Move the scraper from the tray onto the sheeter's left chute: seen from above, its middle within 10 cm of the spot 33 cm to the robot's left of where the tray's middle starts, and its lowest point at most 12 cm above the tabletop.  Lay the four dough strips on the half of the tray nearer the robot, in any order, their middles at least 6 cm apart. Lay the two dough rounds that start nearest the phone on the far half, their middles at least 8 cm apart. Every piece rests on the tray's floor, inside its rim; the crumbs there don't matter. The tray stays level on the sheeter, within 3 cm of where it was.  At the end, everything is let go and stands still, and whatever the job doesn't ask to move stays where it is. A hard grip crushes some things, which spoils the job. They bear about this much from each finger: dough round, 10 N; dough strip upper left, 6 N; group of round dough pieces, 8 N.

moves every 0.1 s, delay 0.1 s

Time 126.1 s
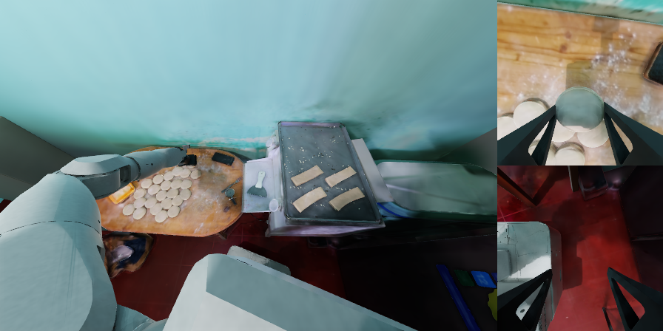C559 R598793189512594533594500466089e554643149 L397720392498594534600500507070e387597293 E518558

L497496501
L498497501
L497497501
L498497500
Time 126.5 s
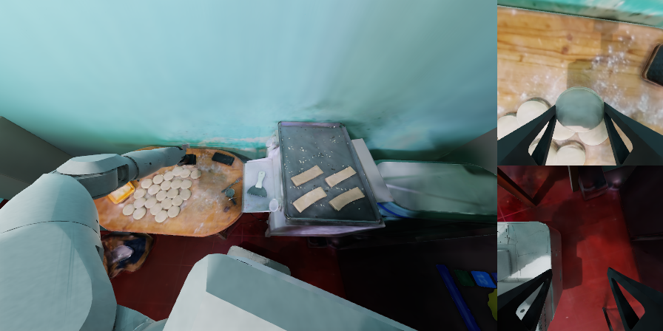C559 R598793189512594533594500466089e554643149 L397720392498594533600500507070e386597293 E518558

L498497501
L498497501
L499497501
L499498501
L498498500
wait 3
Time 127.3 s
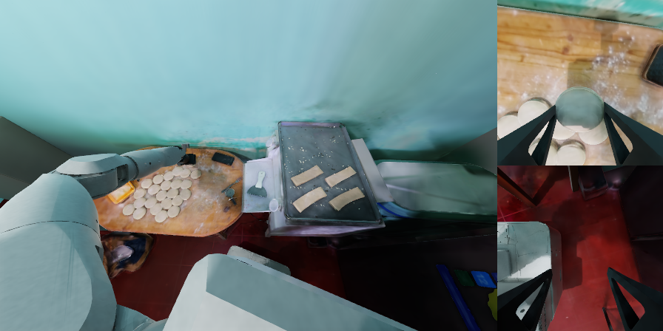C559 R598793189512594533594500466089e554643149 L396719392498594533600500507070e386596293 E518558

hold
hold
L510493499500501500500
L520487498500502500500
L528482498501503499500
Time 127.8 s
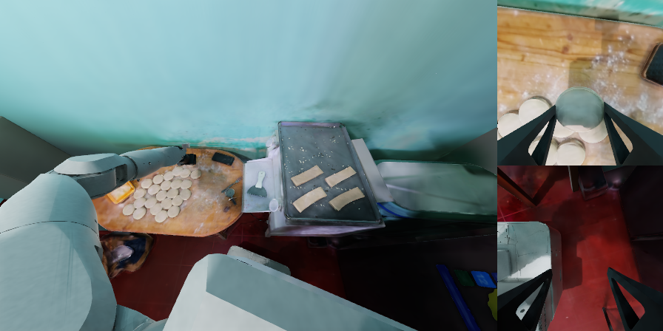C559 R598793189512594533594500466089e554643149 L400718391497594533600501506070e385595292 E518558

L530479498501503499500
L529479496500503500500
L528478497500503500500
L530478498501504499500
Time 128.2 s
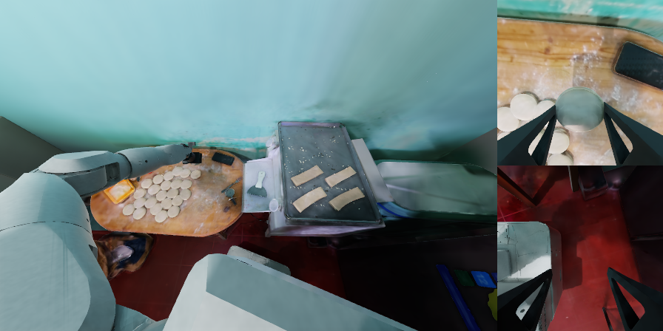C559 R598793189512594533594500466089e554643149 L412710389499594533600501502070e382591292 E518558

L530479497501504499500
L529479496500504500500
L529479497500504500500e497498497
L531478498500505499500e498499497
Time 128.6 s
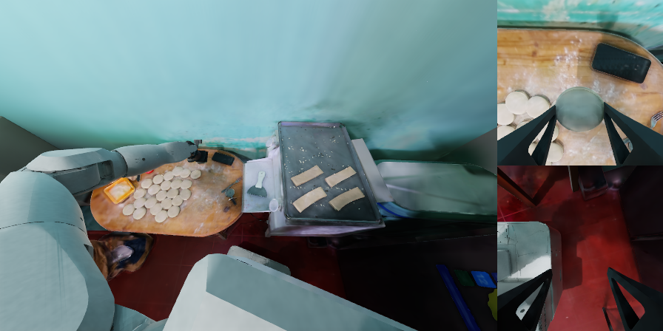C559 R598793189512594533594500466089e554643149 L424701388501594533600500496070e380588292 E518558

L530482495500505500500
L527487489499505501500
L529483493500505500500
L530480495500506500500
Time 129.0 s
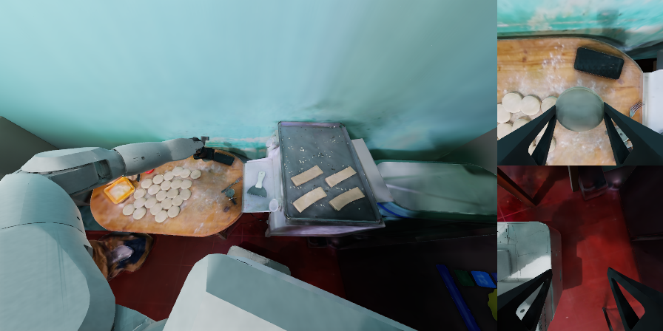C559 R598793189512594533594500466089e554643149 L436695385503594533599500489070e380588292 E518558

L530478498500505500500
L531478498501505499500
L532479497501506499500
L532480496500506500500
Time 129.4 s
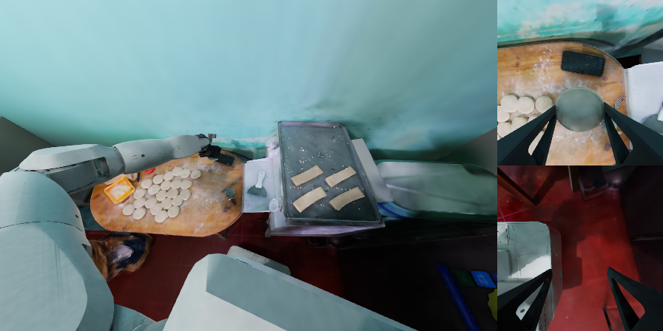C559 R598793189512594533594500466089e554643149 L446688384505594533599500483070e380586293 E518558

L532480497500506500500
L535479498500506499500
L536479496500506499500e507504505
L536480496500506499500e508504505
